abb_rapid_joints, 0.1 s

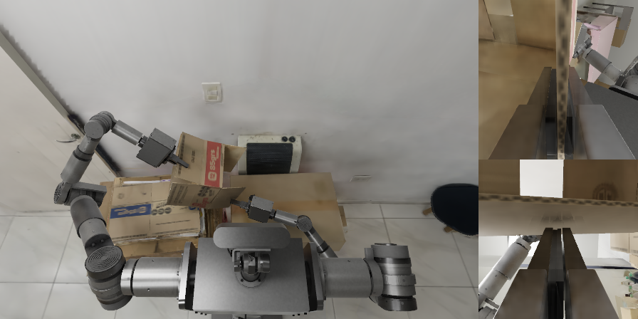R joints 106 -80 -125 -101 88 37 26, 318 60 377, 30 95 5, 1 5 -100, 0. L joints -150 -52 124 -108 -117 90 -61, 379 232 577, -26 -79 -56, 0 -57 82, 2. Camera -109 17 1438, 51 2 -86, 1 -100 -2
T_ROB_R: MoveAbsJ [105.6,-79.7,-124.6,-100.9,88.4,37.3,25.9], vmax, fine, tool0;
T_ROB_R: g_MoveTo 0.0;
T_ROB_L: MoveAbsJ [-149.7,-52.1,123.7,-108.2,-117.2,89.6,-61.2], vmax, fine, tool0;
T_ROB_L: g_MoveTo 2.3;

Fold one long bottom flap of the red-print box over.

T_ROB_R: MoveAbsJ [111.0,-82.7,-124.2,-94.4,90.1,38.4,24.8], vmax, fine, tool0;
T_ROB_L: g_MoveTo 0.2;
